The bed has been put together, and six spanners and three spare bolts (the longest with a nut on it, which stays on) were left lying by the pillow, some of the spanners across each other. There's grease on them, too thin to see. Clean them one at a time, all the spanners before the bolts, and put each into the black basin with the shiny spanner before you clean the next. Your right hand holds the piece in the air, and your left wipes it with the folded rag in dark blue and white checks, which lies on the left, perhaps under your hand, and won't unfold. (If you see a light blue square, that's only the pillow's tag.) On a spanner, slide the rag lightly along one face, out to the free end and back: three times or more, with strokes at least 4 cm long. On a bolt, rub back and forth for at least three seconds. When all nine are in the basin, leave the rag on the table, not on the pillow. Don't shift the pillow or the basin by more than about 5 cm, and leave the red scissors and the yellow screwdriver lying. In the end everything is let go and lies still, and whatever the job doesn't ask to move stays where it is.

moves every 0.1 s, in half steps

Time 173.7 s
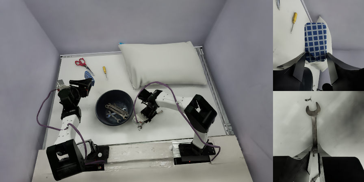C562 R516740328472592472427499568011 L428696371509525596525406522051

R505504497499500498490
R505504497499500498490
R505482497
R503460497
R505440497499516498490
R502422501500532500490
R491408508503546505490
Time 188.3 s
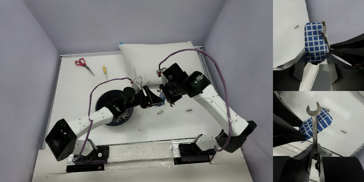C562 R538679335479592532583499556011 L526687338586528543535407491051

L455478560503480490490
L460478551502482492490
L482476520502492492490
L500476494502500492490
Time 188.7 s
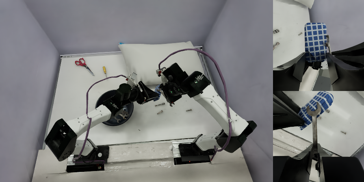C562 R538679335478592532583500556011 L522687345583528549536407493051

L523474459503510490490
L538472436503516490490
L543472427503520490490
L539472426503520490490
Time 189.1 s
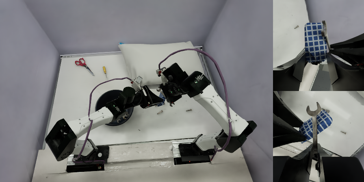C562 R538679335479592532583500556011 L528687336587528541535407490051

L535470427503518490490
L532470430503518490490
L528470435503516490490
L520468448503514490490
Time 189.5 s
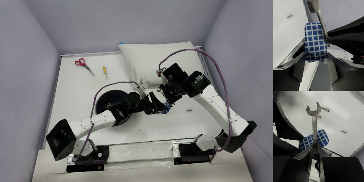C562 R538679335479592532583499556011 L534687325591528531534407486051

L509484471503506490490
L500498492503500490490
L494508505503498490490
L494510507501496490490
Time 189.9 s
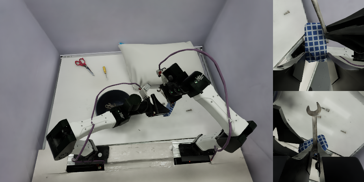C562 R538679335479592532583499556011 L535687323592526530532407484051

L494516507500496492490
L492522506500496494490
L491526510
L489530509
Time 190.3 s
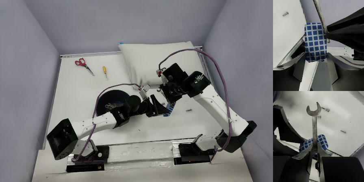C562 R538679335479592532583499556011 L535688323592524530530406483051

L488532511496494499490
L486534512496494499490
L488530511496496499490
L488526511496496499490
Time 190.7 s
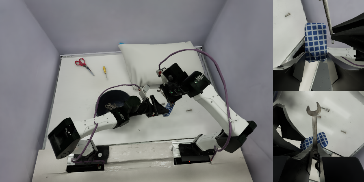C562 R538679335479592532583499556011 L535690324592524531530406483051

L489520507
L489516503
L489516503
L489518503
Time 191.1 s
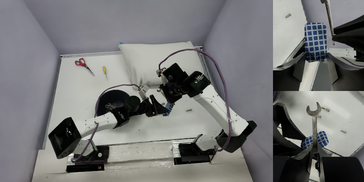C562 R538679335479592532583499556011 L535691325592523532530406483051

L489516501
L494506500
hold
L500494500
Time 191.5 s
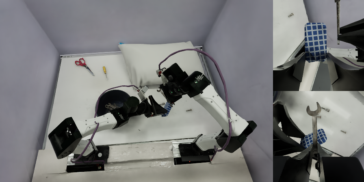C562 R538679335479592532583499556011 L534693325592524532530406484051

L500496500
hold
hold
hold
L474504511501492498490
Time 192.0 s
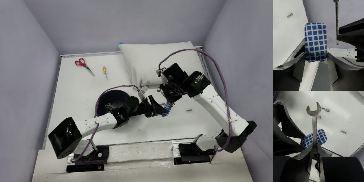C562 R538679335479592532583499556011 L534693325592524532529406485051

L448508520499486496490
L422510531500480494490
L414496535503478490490
L418486536503480489490
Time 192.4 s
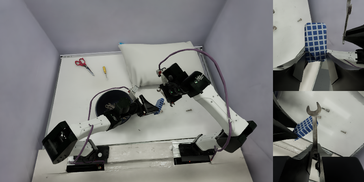C562 R538679335479592532583500556011 L523697329588524540531405489051

R485504500 L421484535503480489490
R473510500500496500490 L421488535503482490490
R460514501500494500490 L419492532501482490490
R464514502 L446492521502488492490
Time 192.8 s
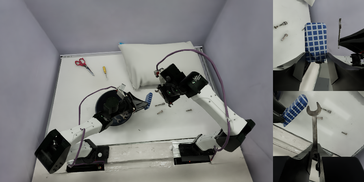C562 R536680335478592532582500558011 L509696336584520551527404492051

R453518505500494500490 L446490519500488492490
R440522505501492498490 L444490521500490494490
R425526505501490498490 L424492529500484492490
R438520504500492500490 L443492523502488494490
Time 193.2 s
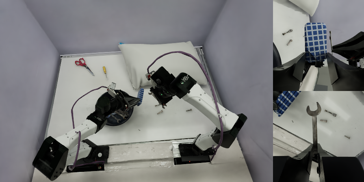C562 R527685334479594528577499563011 L497695341578516560524403494051

R434512509503494503490 L447496517499490496490
R428504510505492506490 L444496519499490496490
R411508511505490506490 L425498527498484493490
R427506507505490506490 L444500519497490495490
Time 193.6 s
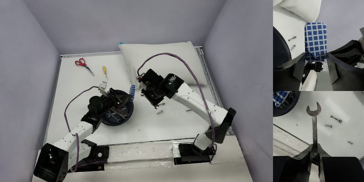C562 R517689334477594526574499568011 L486694346572513568522402496051

R429510508503492503490 L449500518497492495490
R427508507503492503490 L446498519500492494490
R412508507505490506490 L429498529500486494490
R430508504503490505490 L448498520499490496490
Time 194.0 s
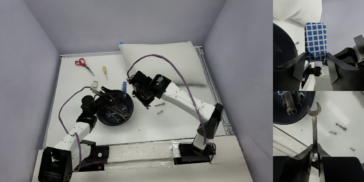C562 R506693335476594525570499572011 L475694351566512574519402499051

R430512502503490503490 L451494518500492494490
R427506505503490505490 L446494519500492494490
R412508507503488505490 L428496531500486494490
R430508504503490503490 L447500522497490495490
